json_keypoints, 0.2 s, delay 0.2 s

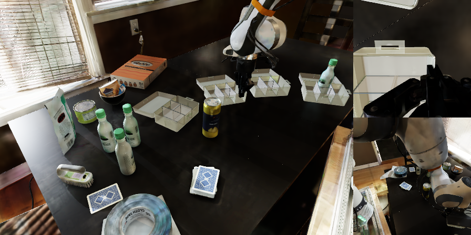R 471 -314 49, -1 0 -100, -77 64 1, 3. Camera 195 495 546, 49 -63 -60, -80 -60 -3
{"arm": {"points": [472.8, -314.6, 169.2, 480.0, -321.4, 49.1, 462.4, -306.6, 49.4]}}

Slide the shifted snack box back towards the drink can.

{"arm": {"points": [467.6, -308.7, 169.3, 475.0, -315.2, 49.2, 459.4, -302.7, 49.3]}}
